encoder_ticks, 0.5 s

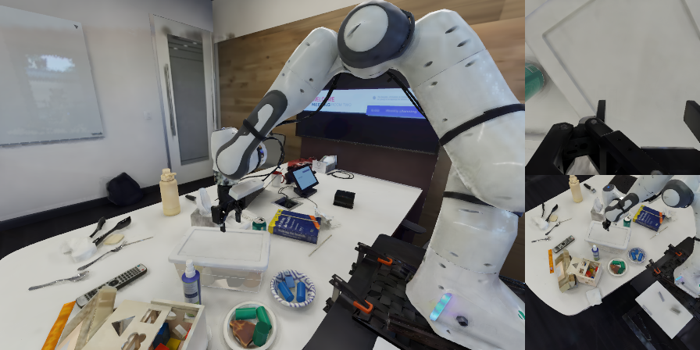R joints 6 35 6 -110 -6 142 11, 597 120 197, -6 -2 -100, -7 100 -2, 74. Camera 85 557 621, 61 -72 -32, -76 -65 3
2114,2450,2112,796,1975,3663,2168,74

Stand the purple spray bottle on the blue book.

2199,2410,2119,754,1983,3697,2309,74
